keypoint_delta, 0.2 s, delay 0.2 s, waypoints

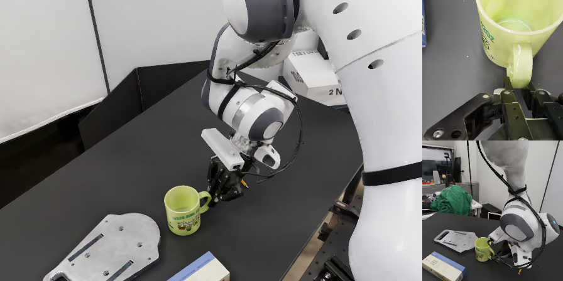R -1 806 666, -50 82 -28, -48 0 88, 18. Camera 851, 0 67 74, 100 0 0

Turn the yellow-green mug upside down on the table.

R499503502514498473484499527
